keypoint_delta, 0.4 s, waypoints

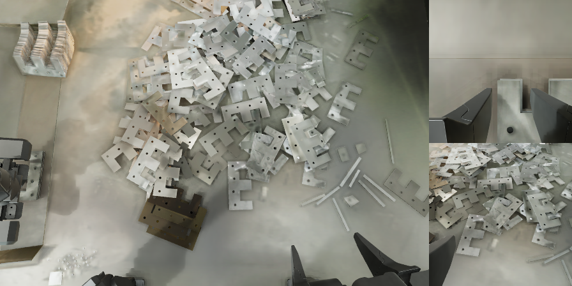R 154 407 -34, -16 56 81, 98 2 18, 86. L -396 586 53, -34 94 -3, -3 2 100, 28. Camera 615, 1 96 27, 100 -1 0

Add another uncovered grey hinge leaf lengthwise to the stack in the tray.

L526443585536504555471499503
